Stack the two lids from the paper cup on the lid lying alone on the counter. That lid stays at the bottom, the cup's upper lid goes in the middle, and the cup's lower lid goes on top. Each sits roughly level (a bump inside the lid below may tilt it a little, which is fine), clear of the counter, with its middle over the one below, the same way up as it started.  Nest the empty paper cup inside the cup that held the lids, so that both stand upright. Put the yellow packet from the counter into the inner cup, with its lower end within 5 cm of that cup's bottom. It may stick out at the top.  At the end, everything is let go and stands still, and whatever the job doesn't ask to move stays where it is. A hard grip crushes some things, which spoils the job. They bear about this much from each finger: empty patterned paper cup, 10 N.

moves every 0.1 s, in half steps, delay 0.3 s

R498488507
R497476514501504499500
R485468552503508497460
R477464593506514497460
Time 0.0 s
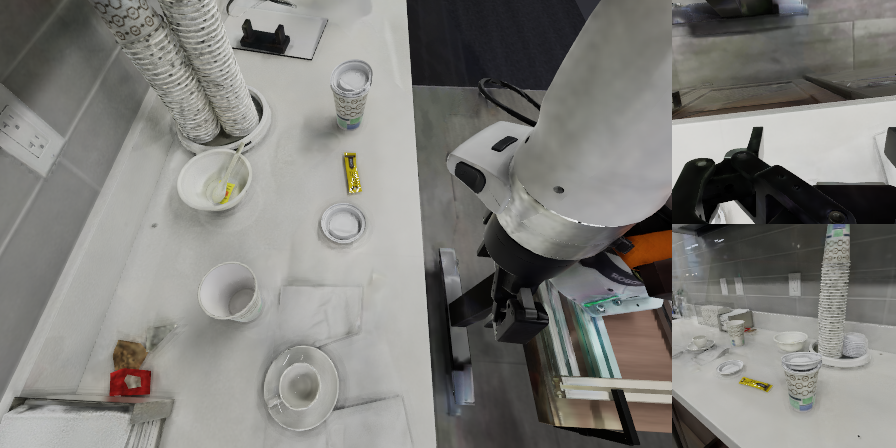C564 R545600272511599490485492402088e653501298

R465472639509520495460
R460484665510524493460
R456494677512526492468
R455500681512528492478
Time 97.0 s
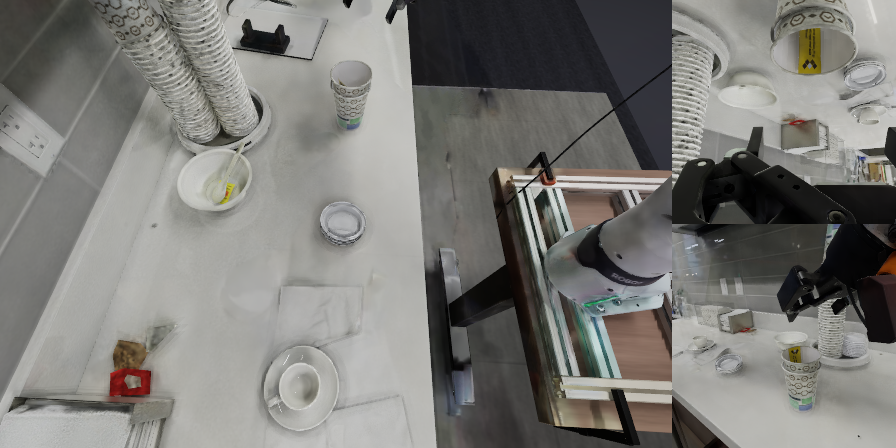C564 R510589399456563436582500443088e588517338

hold
hold
hold
hold
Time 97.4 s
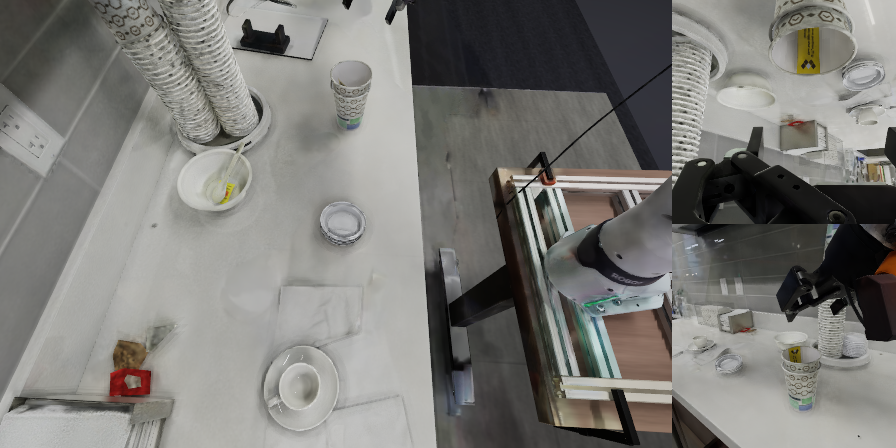C564 R510590398456563436583500444088e588517338

hold
hold
hold
hold
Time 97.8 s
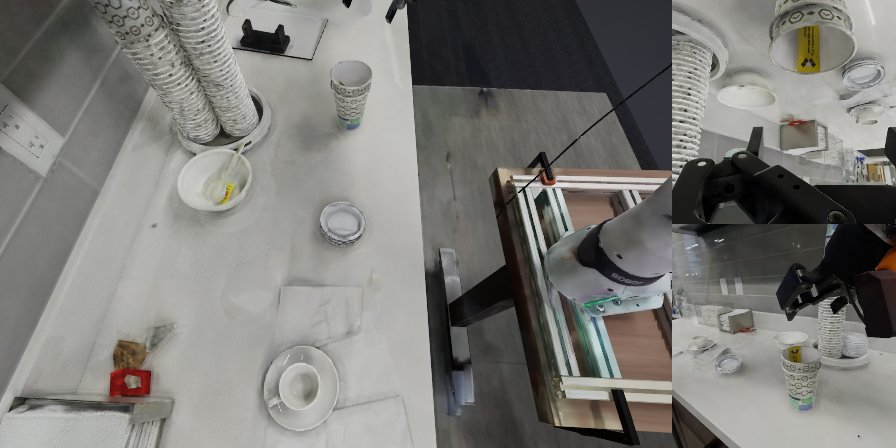C564 R510589398456563436583500444088e588517338

hold
hold
hold
hold
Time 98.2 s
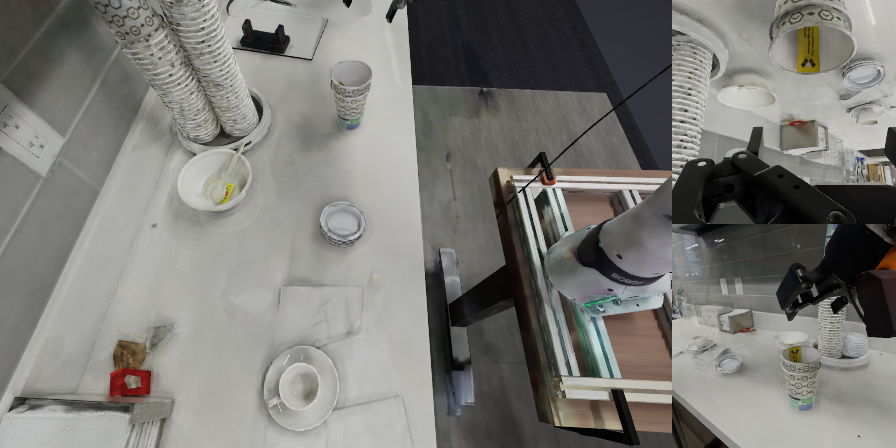C564 R510589399456563436583500443088e588517338

hold
hold
hold
hold
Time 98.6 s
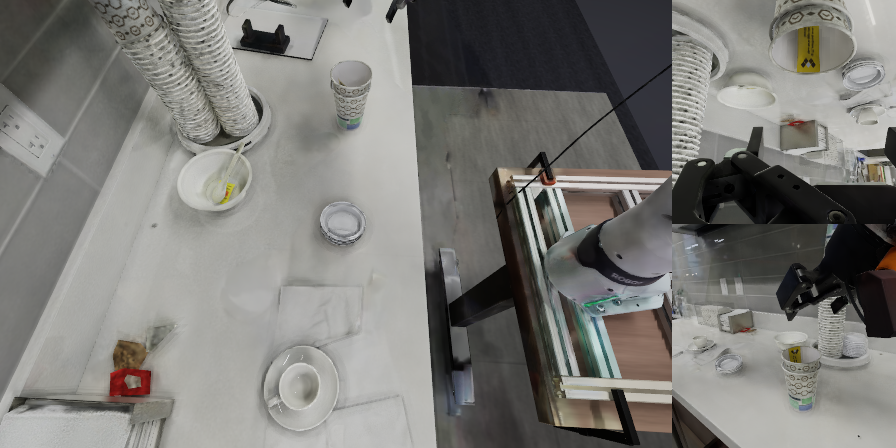C564 R510589399456563436583500444088e588517338

hold
hold
hold
hold
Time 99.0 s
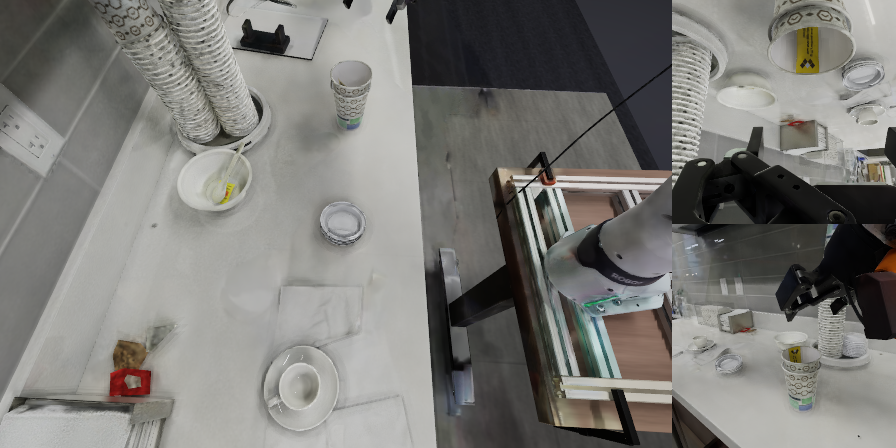C564 R510589398456563436582500443088e588517338

done
